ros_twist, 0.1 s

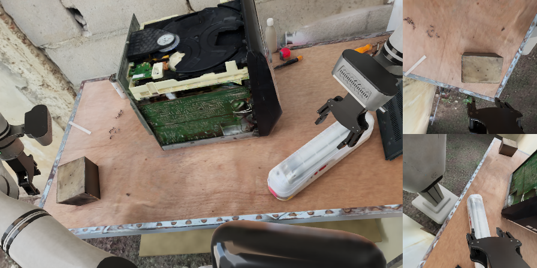R 377 -91 142, -8 38 -92, 80 58 16, 63. L 233 650 121, -12 27 -96, -89 -46 -2, 56. Camera 1 4 689, 54 29 -79, 16 -96 -24

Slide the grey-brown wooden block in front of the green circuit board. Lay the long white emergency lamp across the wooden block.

right_twist: {linear: {x: 0.008, y: 0.011, z: -0.026}, angular: {x: -0.09, y: 0.02, z: 0.14}}
right_gripper: {position: 0.063}
left_twist: {linear: {x: -0.001, y: 0.012, z: -0.012}, angular: {x: 0.02, y: 0.02, z: -0.01}}
left_gripper: {position: 0.056}
